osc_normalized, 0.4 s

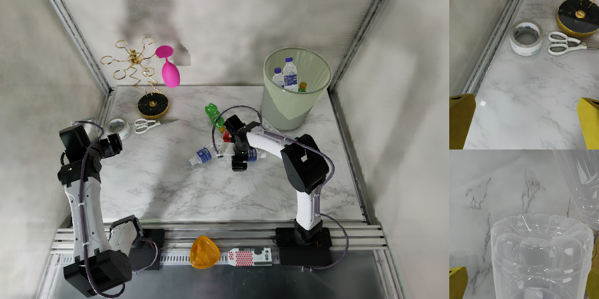R 327 -68 37, 13 14 -98, 99 5 14, 86. L 273 403 251, 74 23 -63, 30 -96 0, 81. Camera -166 -6 965, 50 -1 -87, -1 -100 1

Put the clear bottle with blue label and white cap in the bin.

[0.004, 0.002, 0.007, 0.000, 0.000, 0.000, -0.84, 0.000, 0.000, 0.000, 0.000, 0.000, 0.000, -0.76]
